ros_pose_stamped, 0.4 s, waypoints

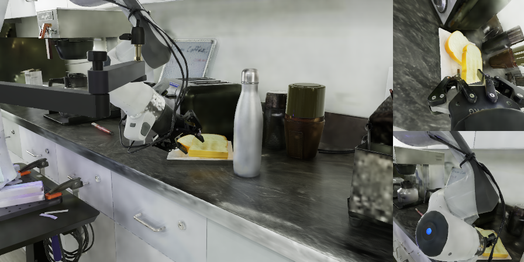R 423 -398 49, 76 -6 -64, 47 -64 61, 55. Camera -230 -1085 332, 67 69 -25, 72 -70 0
pose: {position: {x: 0.4234, y: -0.3978, z: 0.0490}, orientation: {x: 0.826, y: 0.372, z: 0.370, w: 0.203}}
gripper: {position: 0.0549}

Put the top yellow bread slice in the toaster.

pose: {position: {x: 0.4364, y: -0.4109, z: 0.0380}, orientation: {x: 0.828, y: 0.372, z: 0.368, w: 0.202}}
gripper: {position: 0.0546}
